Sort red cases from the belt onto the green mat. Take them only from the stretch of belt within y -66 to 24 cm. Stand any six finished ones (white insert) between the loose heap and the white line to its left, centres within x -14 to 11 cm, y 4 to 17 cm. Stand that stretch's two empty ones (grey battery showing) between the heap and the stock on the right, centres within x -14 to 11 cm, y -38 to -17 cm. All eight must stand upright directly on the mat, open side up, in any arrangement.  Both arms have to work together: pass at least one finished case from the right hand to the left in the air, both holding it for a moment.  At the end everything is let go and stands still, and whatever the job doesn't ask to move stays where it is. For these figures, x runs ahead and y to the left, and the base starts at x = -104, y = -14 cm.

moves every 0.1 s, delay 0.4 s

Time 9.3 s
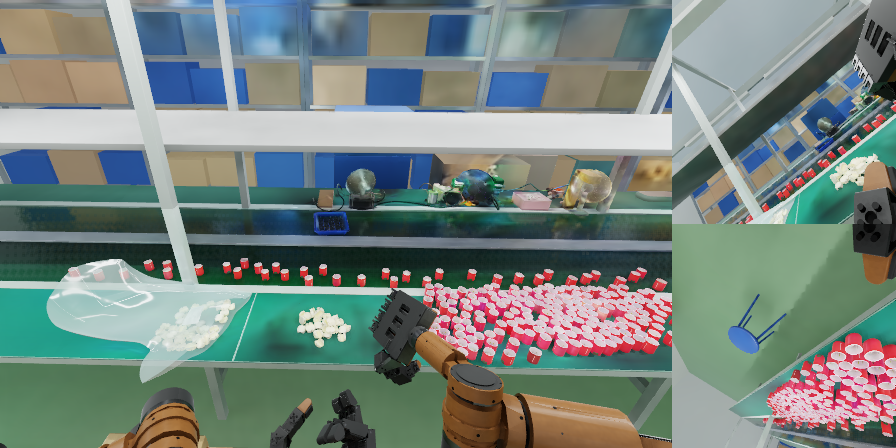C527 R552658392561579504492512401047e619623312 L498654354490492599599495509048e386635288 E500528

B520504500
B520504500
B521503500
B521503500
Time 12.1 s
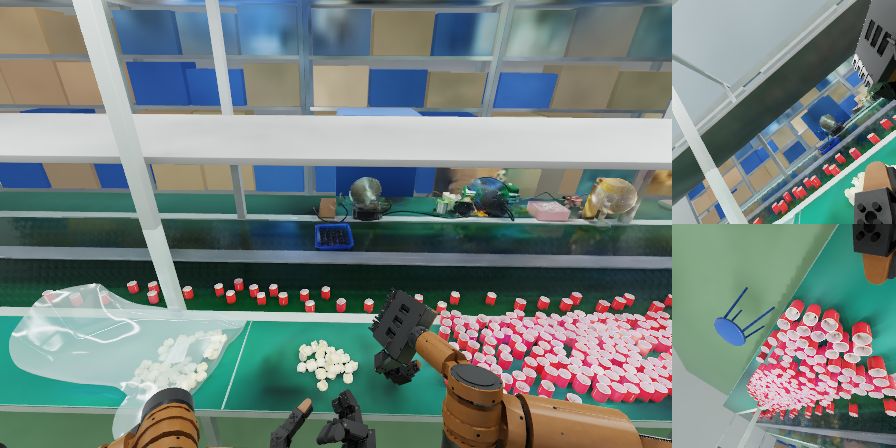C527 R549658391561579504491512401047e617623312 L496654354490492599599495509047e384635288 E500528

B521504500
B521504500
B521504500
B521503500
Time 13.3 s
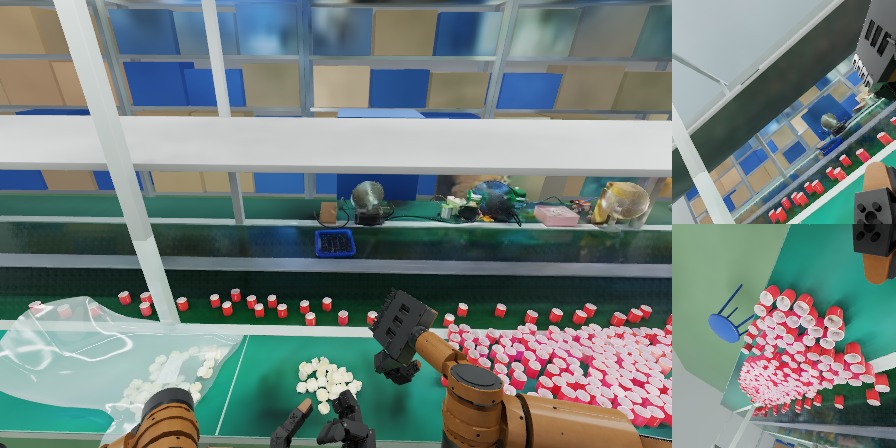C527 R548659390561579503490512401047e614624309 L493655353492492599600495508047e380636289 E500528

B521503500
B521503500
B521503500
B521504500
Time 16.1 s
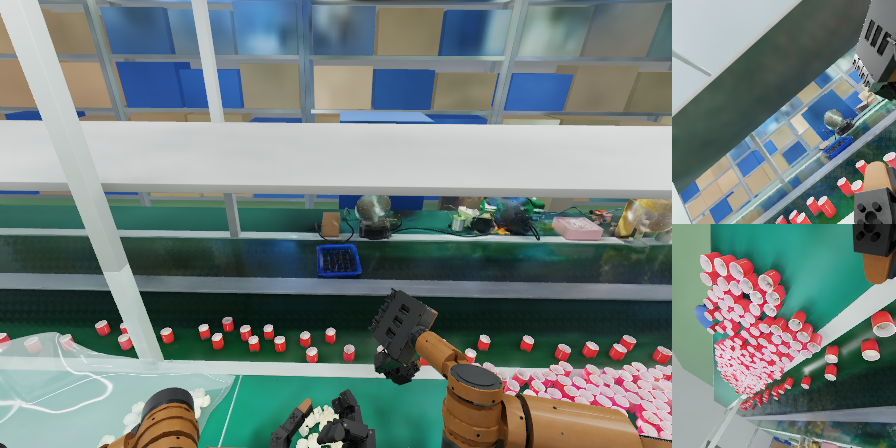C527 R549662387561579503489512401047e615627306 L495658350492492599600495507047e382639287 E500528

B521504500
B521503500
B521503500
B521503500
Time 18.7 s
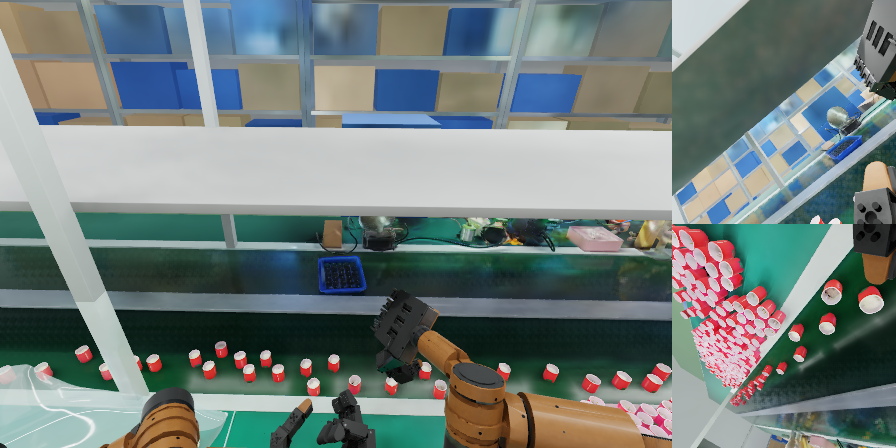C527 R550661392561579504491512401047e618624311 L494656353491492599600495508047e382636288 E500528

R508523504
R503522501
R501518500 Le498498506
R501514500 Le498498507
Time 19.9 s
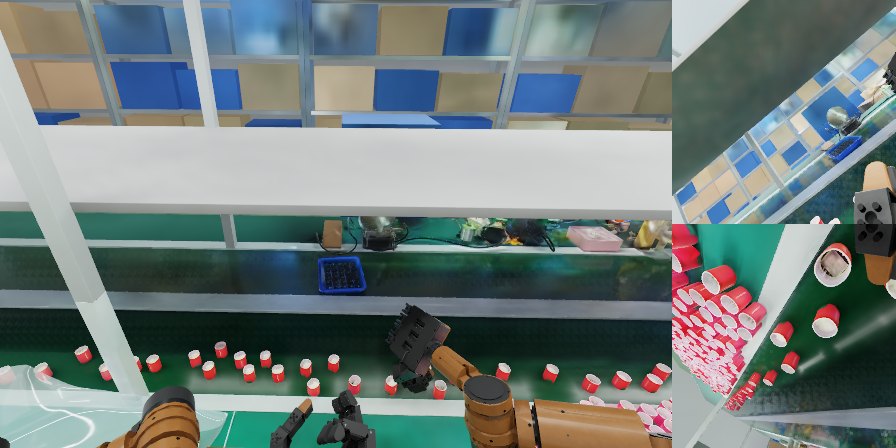C527 R561679399562579504491512401028e626625311 L494656353491492599600495508047e381636289 E500528

R500488500 Le498498506
R500478500 Le498497507
R499465500
R499455500500499501500
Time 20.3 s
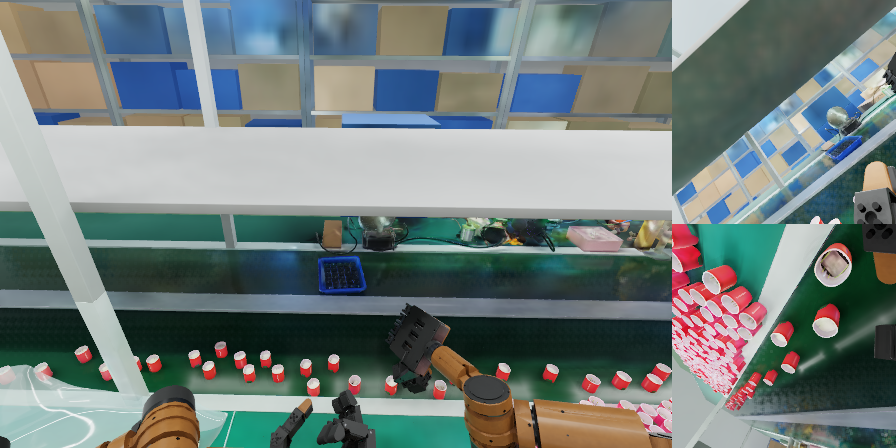C527 R561679399562579504491512401011e626624311 L494656353491492599600495508047e381636290 E500528

R497449499500498501500
R496446498501498501500
R483451491501497501500e496475526 L509499500
R472458484e486471528 L518499500
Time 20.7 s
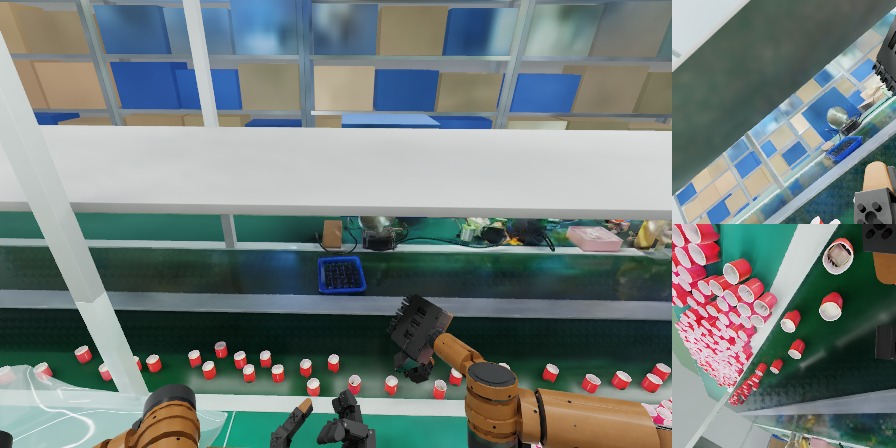C527 R561664399562578504492512401011e627622314 L494656353491492599600495508047e381635291 E500528

R464468480501497499500 L529498500
R456478475500497500500 L537498501
R454485471500497501500 L538497500
R454489469501497501500e464486502 L536497500
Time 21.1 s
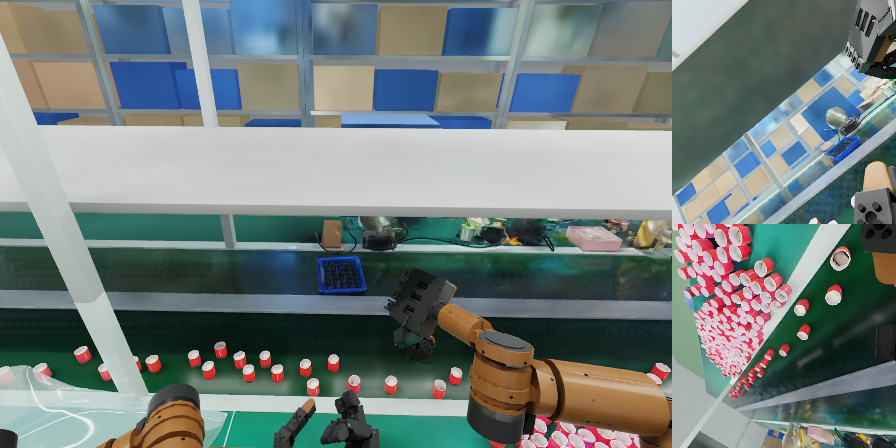C527 R556646395561579506494512401011e625616321 L497656353491492599600495508048e384635291 E500528

R459492465500497500500e465486500 L527497500
R462493462501497499500 L519498500
R469497460 L510499500e506492512
R477499461500498500500 L502499500e498494514
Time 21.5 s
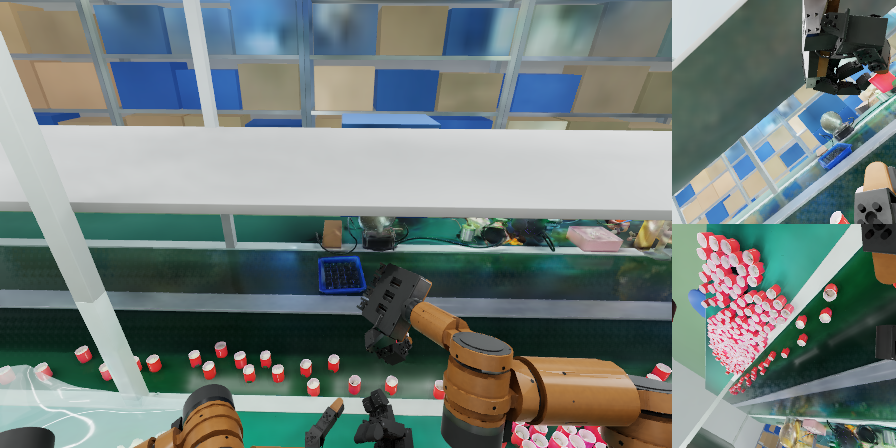C527 R538637384561579508498512401011e610611323 L512655353491492599600495508048e397632291 E500528

R485500470e486497494 L500498501
R491501478500498500500e492496498
R496500490
R500500498 Le499498505
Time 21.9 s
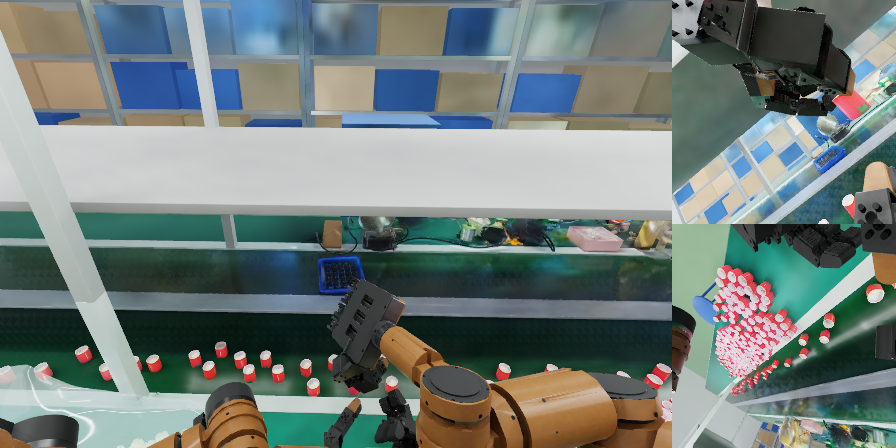C527 R522635365560579511501513401011e596608320 L519655353491492599600495508048e404629293 E500528

Le499498505
hold
hold
hold
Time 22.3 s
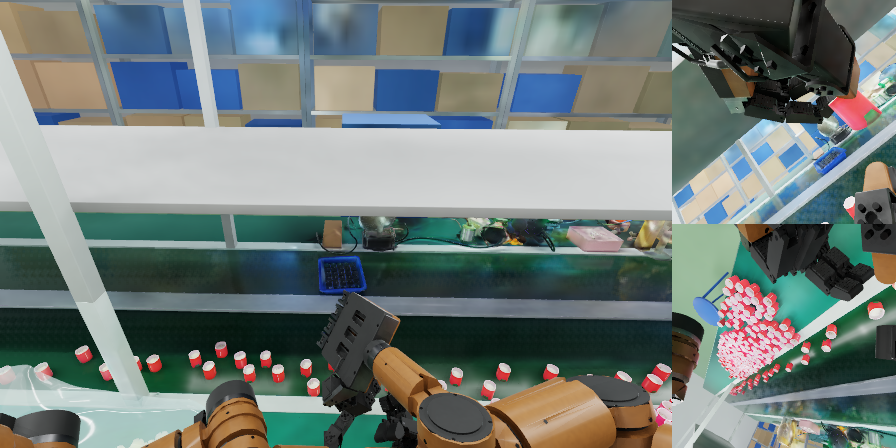C527 R520636360560579512503513401011e593608319 L519655353491492599600495508048e404628294 E500528

hold
hold
hold
R498509497
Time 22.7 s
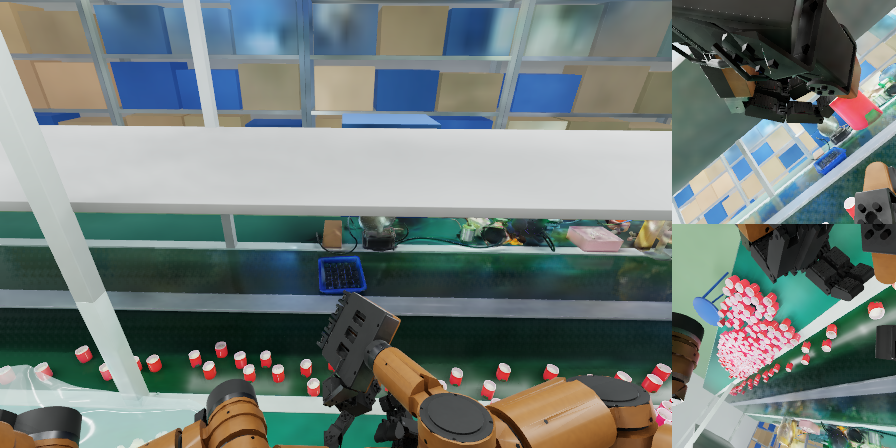C527 R520636360560579512503513401011e593608318 L519655353491492599600495508048e403628295 E500528

R497518495
R498524494
R498527493
R500522495 Le498495510
R501515497 Le498495512
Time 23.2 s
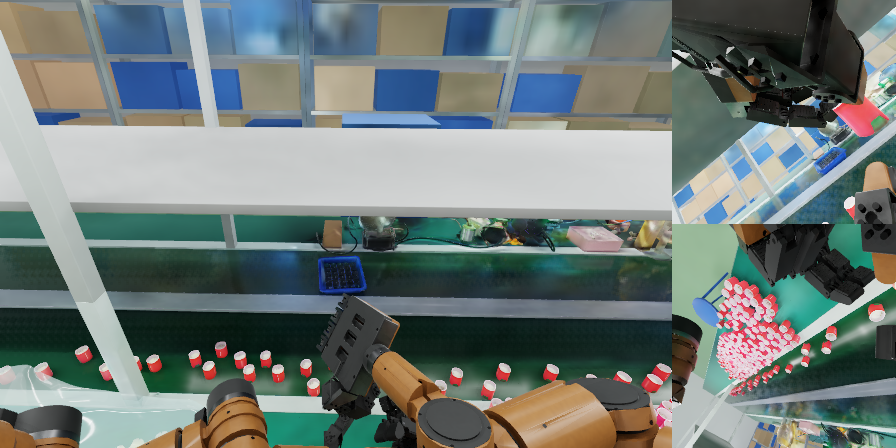C527 R519638359560579512503513401011e593609318 L519655353491492599600495508048e403628296 E500528

R500507499 L501498503501500500483
L501500504499500500483
L501500504499500500483
L500499505500499500485
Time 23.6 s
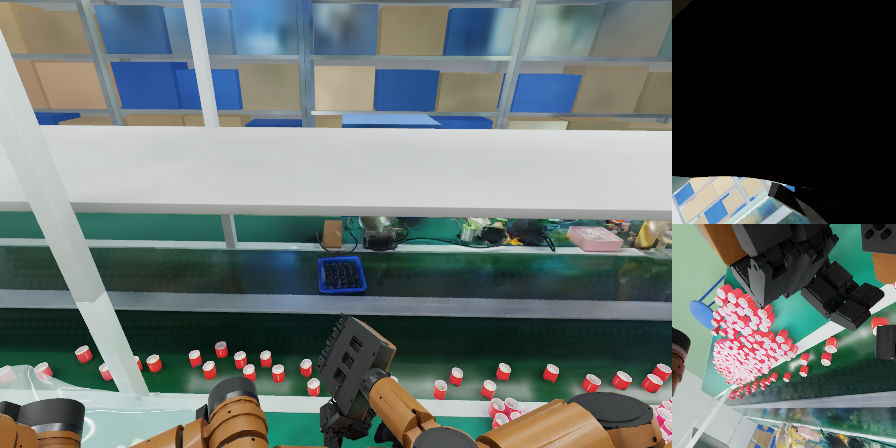C527 R519648357560579512503513401011e595612315 L519655353491493599599495509048e403627297 E500528

L500499503
Re499496503 Le498495510
Re499496503 Le497495510
hold
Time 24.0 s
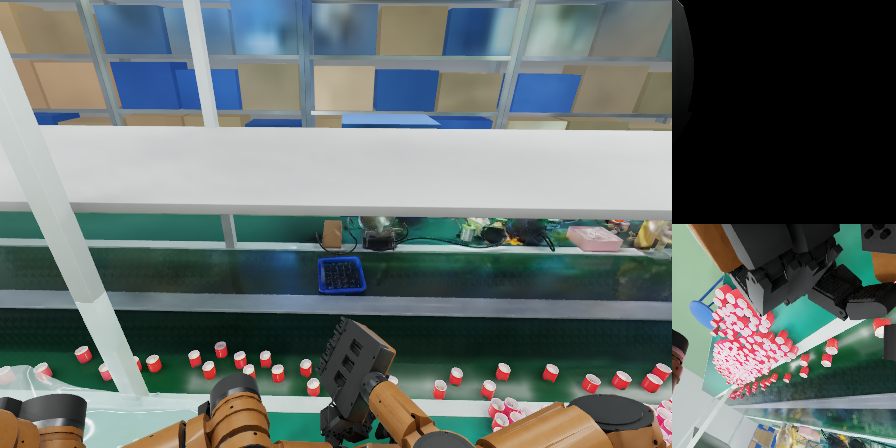C527 R519649357561579512503513401011e595613314 L519655355491492599600495508016e403626299 E500528

hold
hold
R500500499499500500531
R500500499499500500531
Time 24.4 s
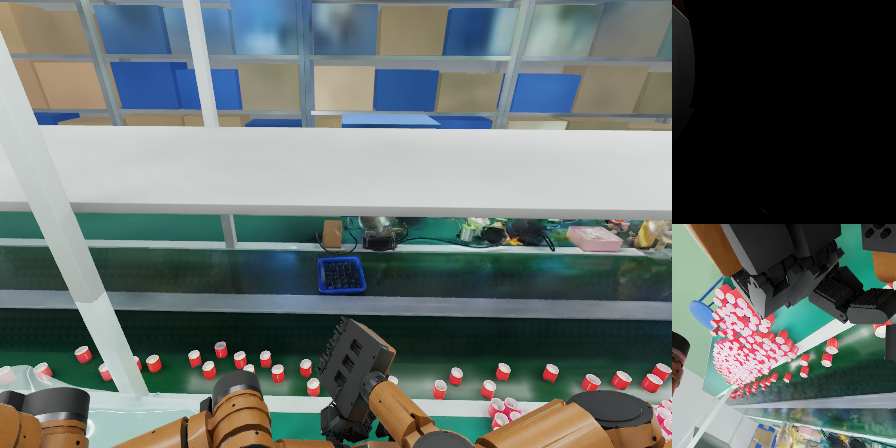C527 R519649357561579512502513401011e595612315 L520655355491493599599495509015e403625300 E500528

R499500500500500500507
hold
hold
hold
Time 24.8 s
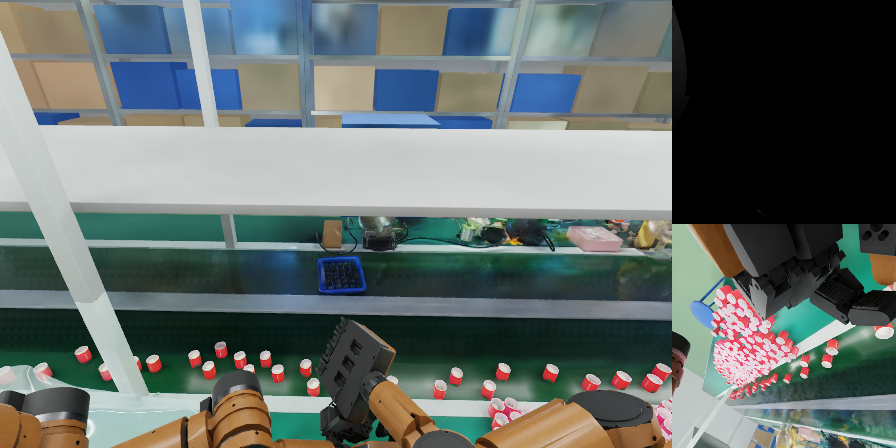C527 R519650357561579512503513401036e595612315 L519655355491492599599495509015e403625300 E500528

hold
R499498499
R498497499
R496494499
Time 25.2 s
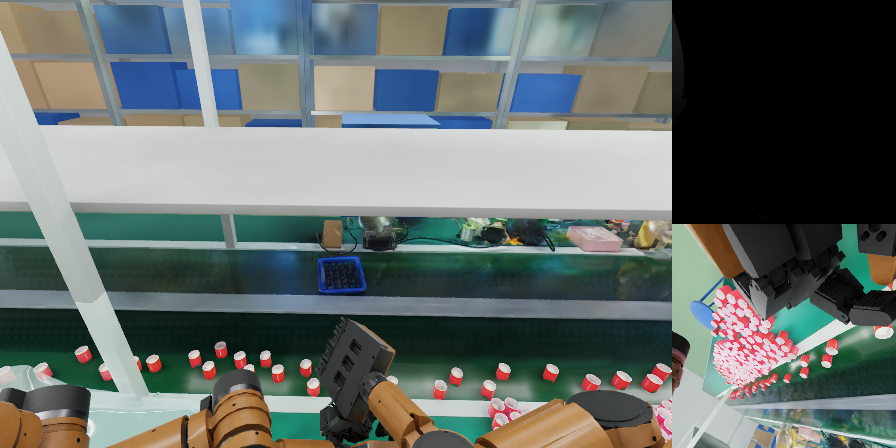C527 R519650357561579512503513401039e594612315 L519655355491493599599495509015e403625301 E500528

R494490498
R490483498 Le498496508
R488478499 Le498495509
R488472504
R488467507
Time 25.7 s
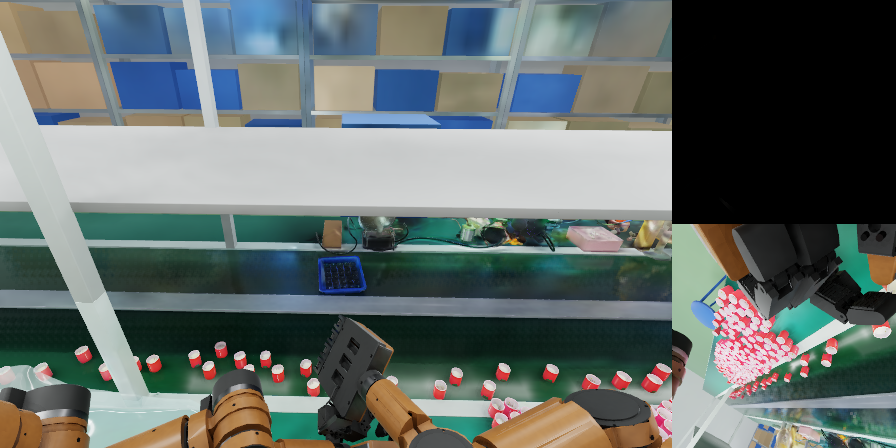C527 R517648356561579512503513401039e593611315 L519655355491493599599495509015e403625301 E500528

R494469524500500500509 L493502491
R501475540500500500509 L487504483
R508491547500498503500 L472506481498502500500
R512506549499496506500 L459507480496504500500
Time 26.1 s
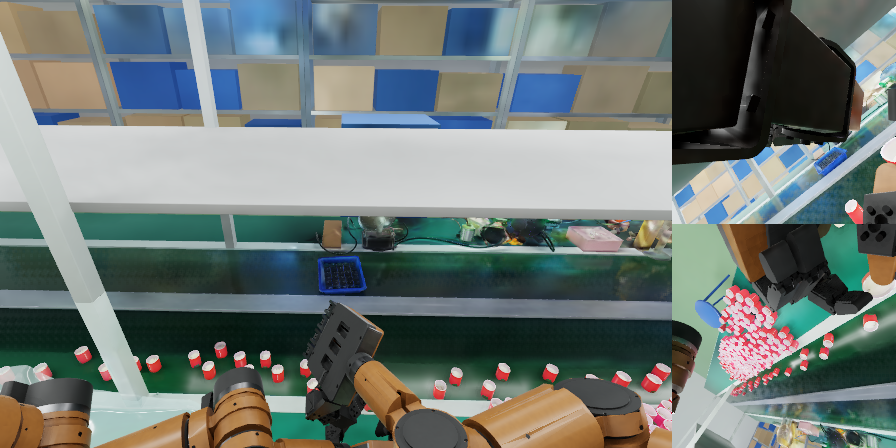C527 R513637357561579512503513401038e588605317 L519655356491492599599495509015e402625302 E500528

R509528536498495507500 L450506489495504500500
R503545523498494507500 L445505497494504499500
R500552511498494506500 L443505502494504500500
R497553503498494507500e522528485 L443505505493503501500
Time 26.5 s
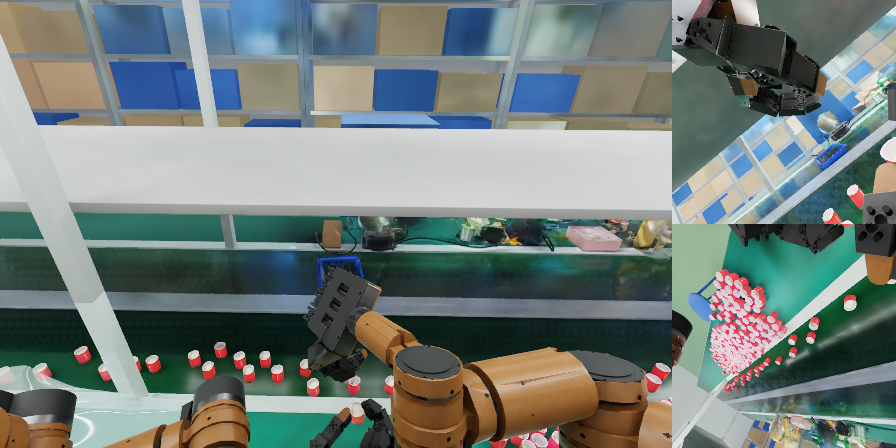C527 R514631376556581513507512401048e594602323 L508656347494495600600495506015e389628303 E500528

R497549501498494506500e518525484 L443506508493502500500e440477514
R498545500498495505500 L443507510494501500500e441472510
R499532500499497503500 L446511514493499501500
R500522500500498502500 L451513518494499501500
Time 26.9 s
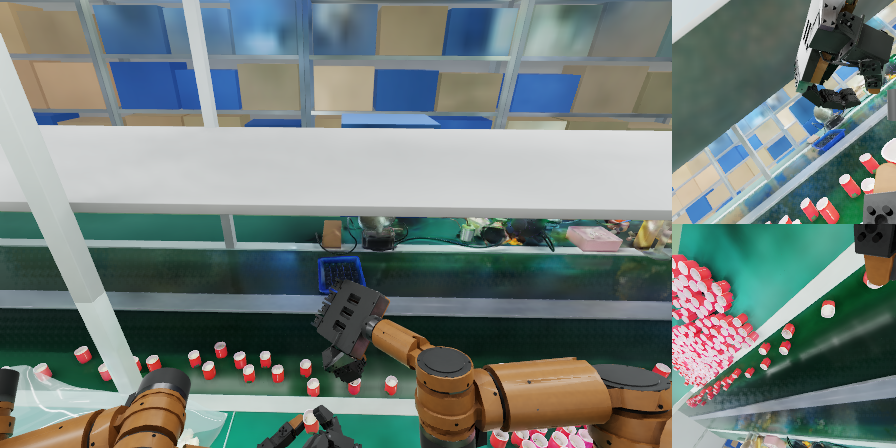C527 R512649382545588516514511402048e605609323 L487657347499504600600494501015e366625309 E500528

R500511500 L460519518494499501500
R502503501 L466525517494498501500
L477527511495498500500
L486529505495498500500
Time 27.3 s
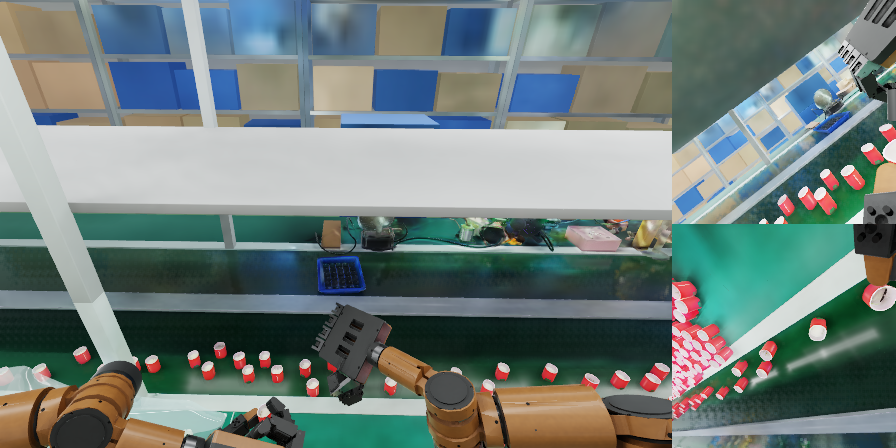C527 R510665382537591517520510403048e611616318 L464660352501513599600493500015e343614313 E500528

L493526502496498500500
L497522500
L498516499
L498511499
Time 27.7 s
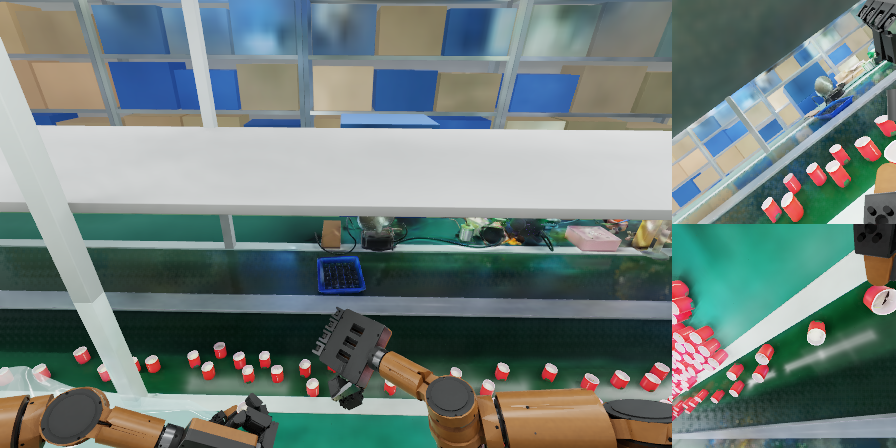C527 R510667382536591517521510403048e611617317 L452671358500519598600492501015e335612309 E500528

Re500496504 L499505500
Re500496504 L499502500
hold
hold
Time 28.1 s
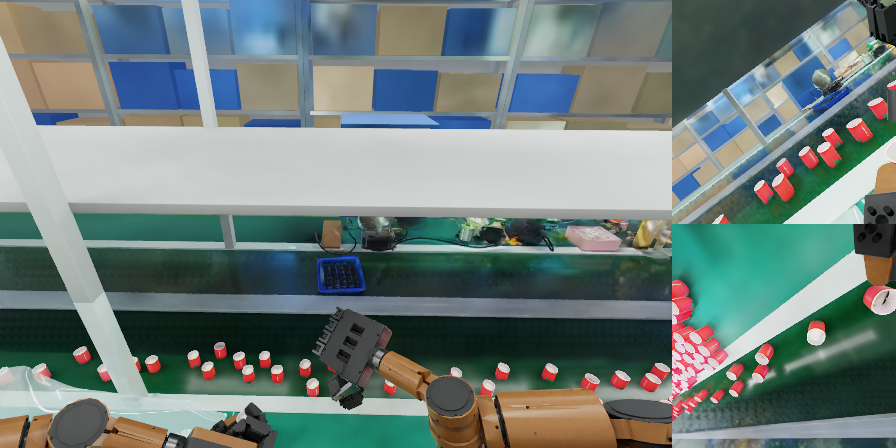C527 R511667382536591517521510403048e611617317 L451677358500520598600492502015e336617305 E500528

hold
hold
hold
hold
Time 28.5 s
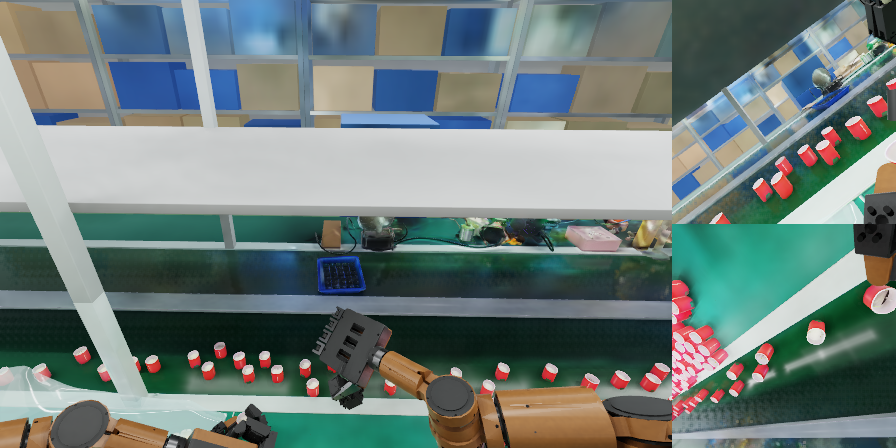C527 R511667382537591517521510403048e611617318 L451678358500520598600492502015e337617305 E500528

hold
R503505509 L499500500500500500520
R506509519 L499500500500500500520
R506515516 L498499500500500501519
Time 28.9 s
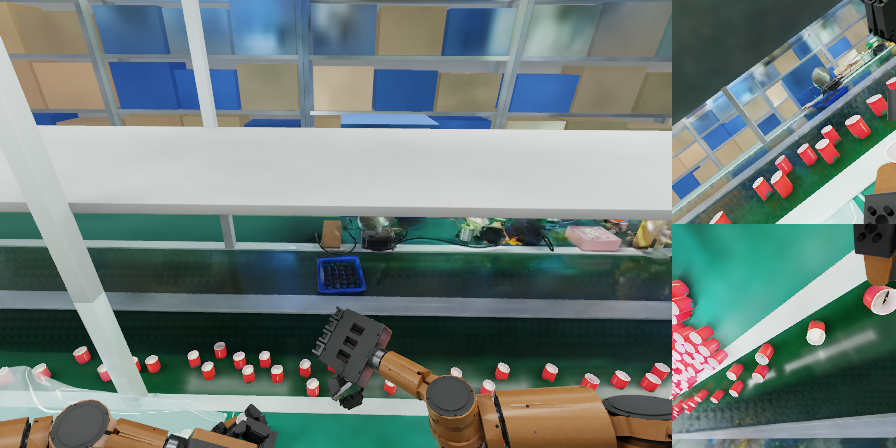C527 R511667382536591517521510403048e611616318 L451678358499521598600492502015e337617305 E500528

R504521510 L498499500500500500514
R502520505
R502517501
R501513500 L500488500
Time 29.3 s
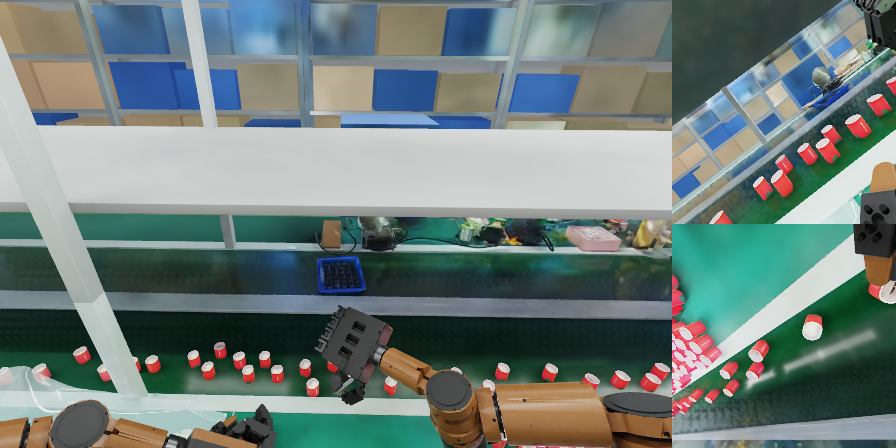C527 R512670387536592517521510403048e612616318 L451678358499521598600493502039e336617305 E500528

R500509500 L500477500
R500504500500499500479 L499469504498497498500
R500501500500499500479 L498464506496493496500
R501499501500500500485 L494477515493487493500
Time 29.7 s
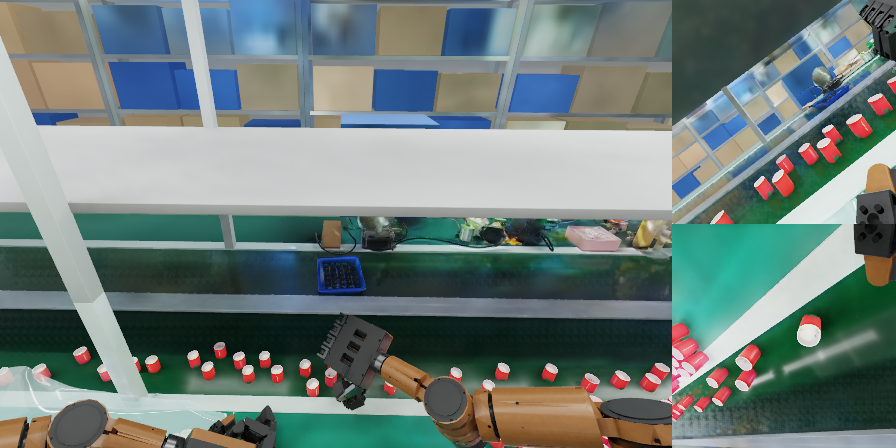C527 R513678388536592517521510403048e610617317 L451677358499521598600493503048e336616306 E500528

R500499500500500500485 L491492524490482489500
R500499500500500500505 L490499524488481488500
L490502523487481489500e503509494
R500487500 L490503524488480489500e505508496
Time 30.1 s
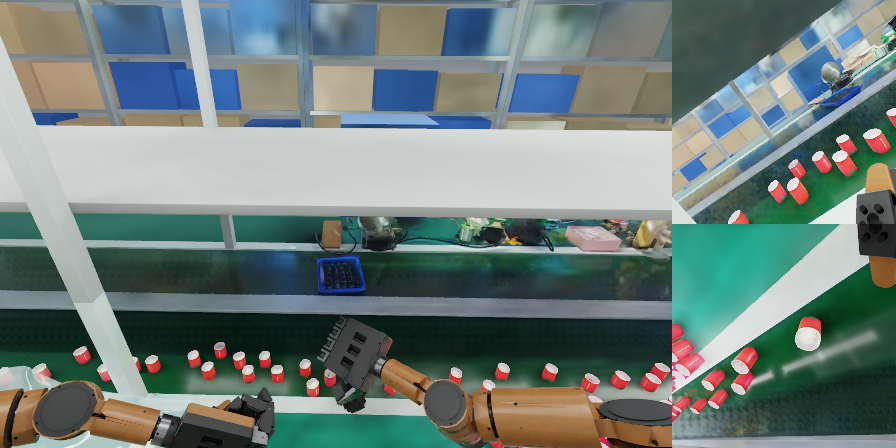C527 R513680388536592517521510403017e610617317 L450665361491528596598488513048e333609311 E500528

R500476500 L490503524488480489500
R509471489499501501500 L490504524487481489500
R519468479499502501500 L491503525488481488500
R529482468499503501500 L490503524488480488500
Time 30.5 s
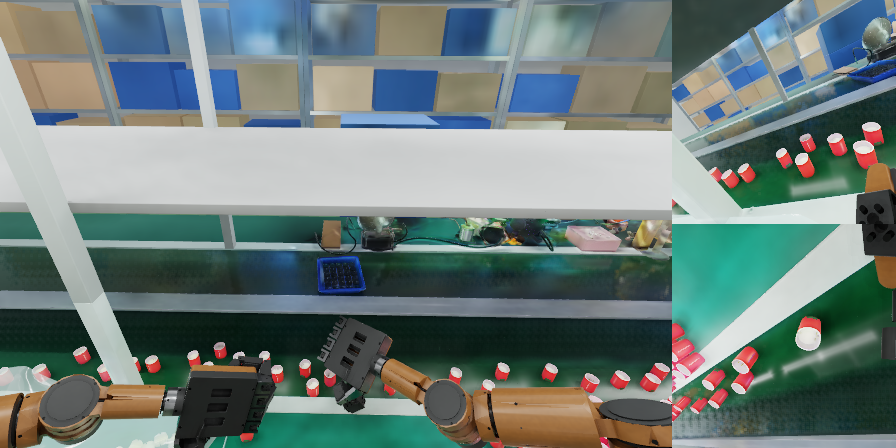C527 R513679388536591518522510403010e611617317 L445664372470548582586477545048e334612309 E500528

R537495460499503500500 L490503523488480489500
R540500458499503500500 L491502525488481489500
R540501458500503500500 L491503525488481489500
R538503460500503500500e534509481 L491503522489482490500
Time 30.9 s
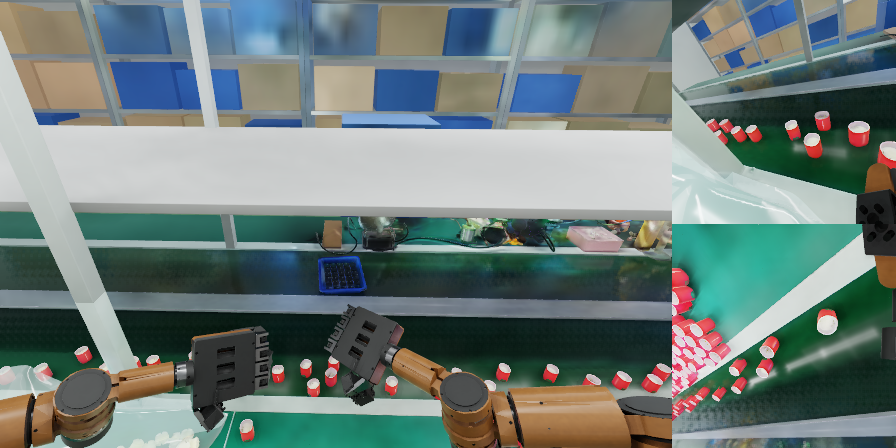C527 R521666380537592517519510402010e621619317 L440666384458572555559476577048e338614309 E500528

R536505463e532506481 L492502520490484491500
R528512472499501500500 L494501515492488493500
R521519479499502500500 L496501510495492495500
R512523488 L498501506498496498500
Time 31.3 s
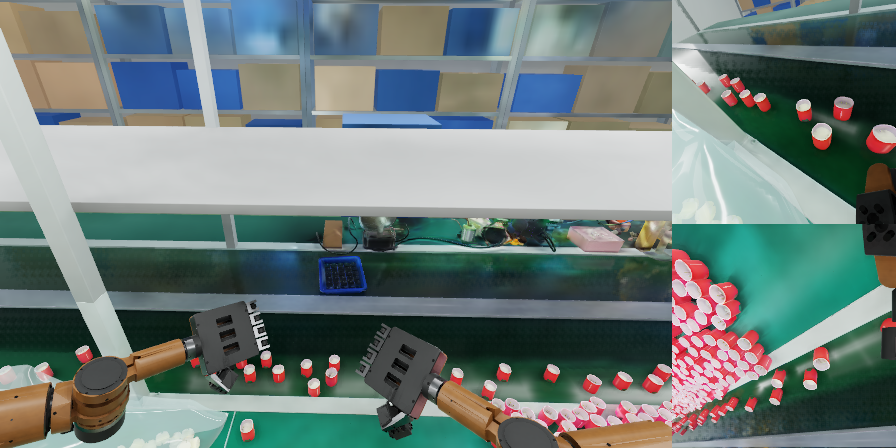C527 R536666364537592515514510402010e635624310 L437667394459586530533483593048e341613314 E500528

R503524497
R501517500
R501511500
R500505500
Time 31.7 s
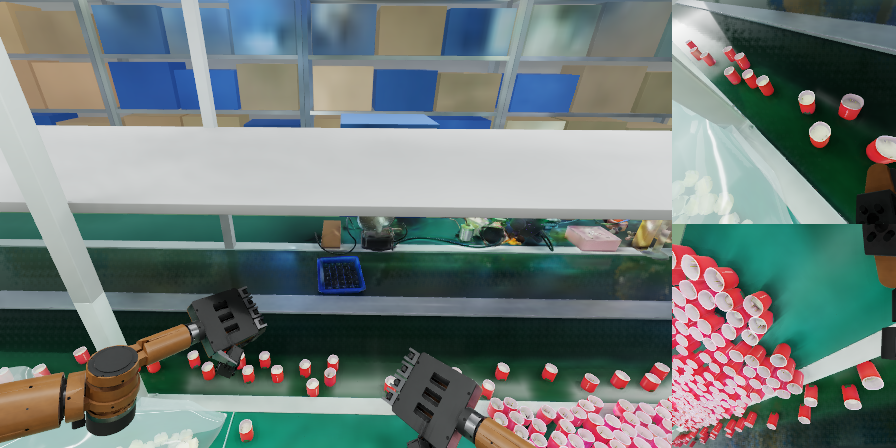C527 R547673353537592513512510401010e645627302 L435667400464592514515491598048e344612317 E500528

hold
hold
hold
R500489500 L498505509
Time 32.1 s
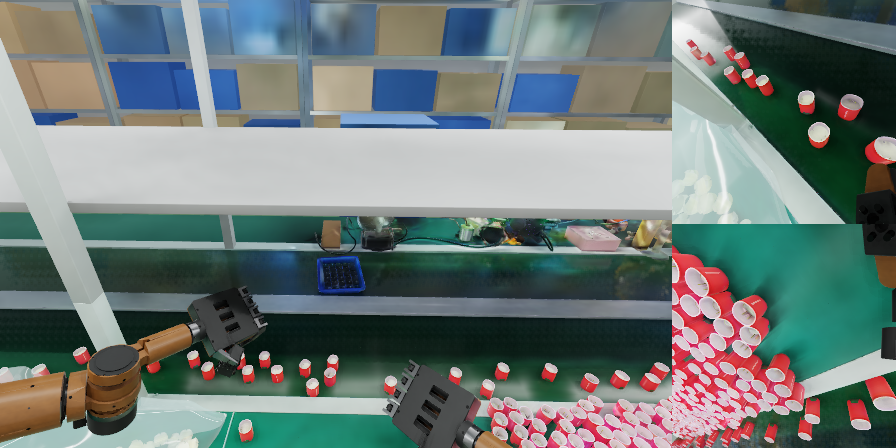C527 R547679353537592513512510401010e645627301 L435667400464592514515491598048e345612317 E500528

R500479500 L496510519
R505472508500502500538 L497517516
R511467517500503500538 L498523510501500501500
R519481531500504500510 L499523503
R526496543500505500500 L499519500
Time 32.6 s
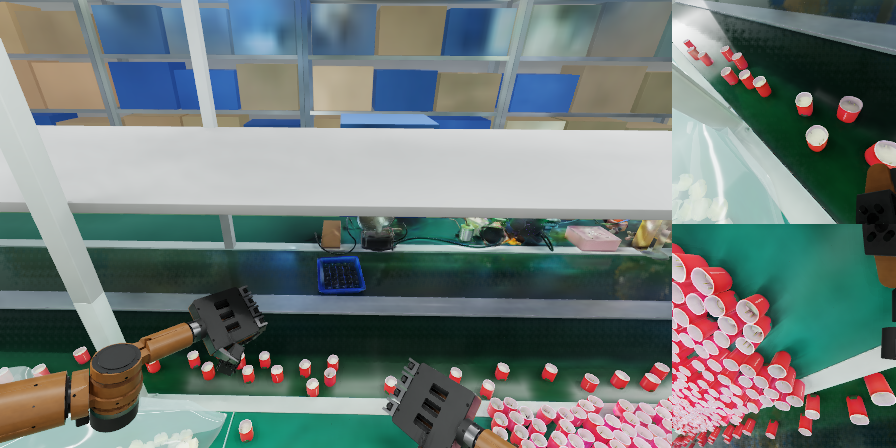C527 R547675353538592514512510401010e645627302 L434669403464592514515491598048e346614316 E500528

R527501542501505500500 L500514499
R525503538501504500500 L500510499
R518503528500503499500 L500505500499499499479
R513501519 L500501500499499500479
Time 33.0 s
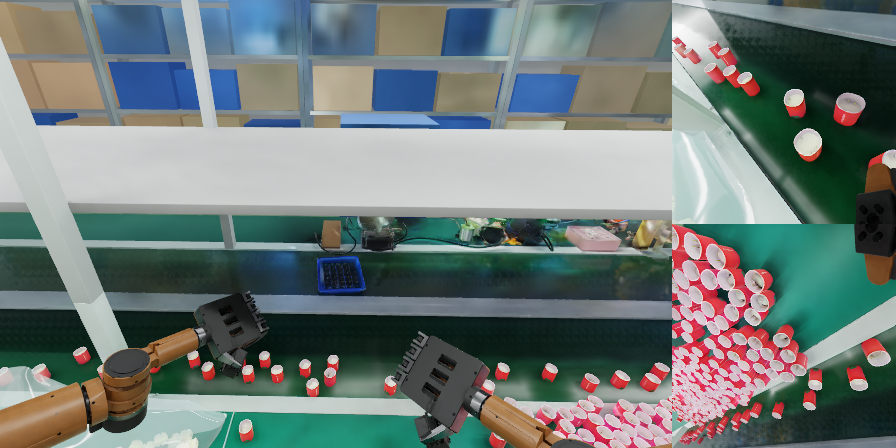C527 R554666363538592511507509401048e648624305 L433678407463592516516490598048e354623309 E500528

R506500509 L500499500500500500483
R502500503 L500499500501501500486
L500499500
hold
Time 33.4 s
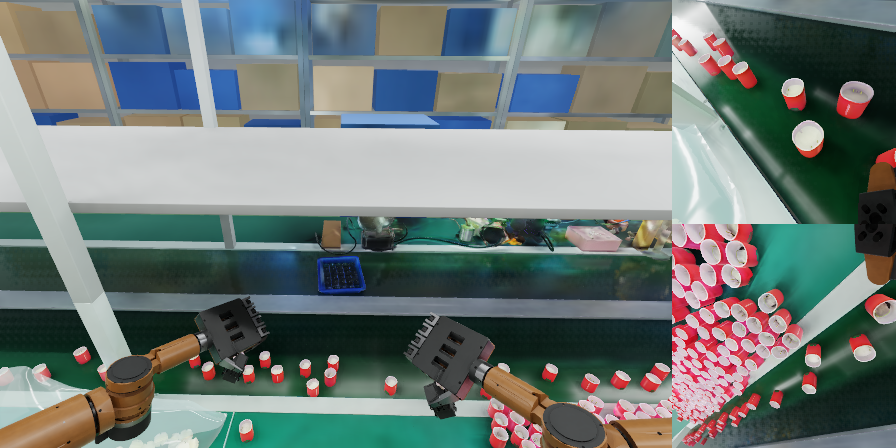C527 R563668378539591510502510400048e653619309 L433681407463592514515491598025e358628305 E500528

L500488500
L500478500
L505471492501502501500
L510466483501503501500
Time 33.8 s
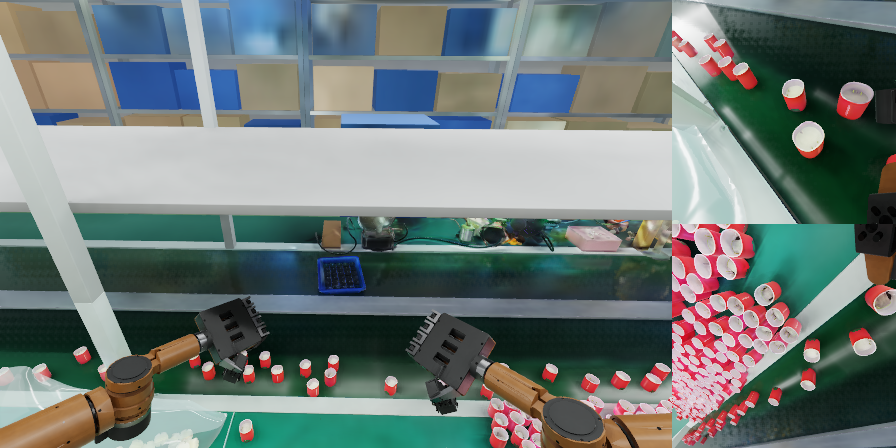C527 R564668379540591510502510401048e654619309 L433681407463592515515490598010e357626306 E500528

L518477468500505501500
L526490456500506500500
L528497453500506500500e502508492
L528500452500506500500
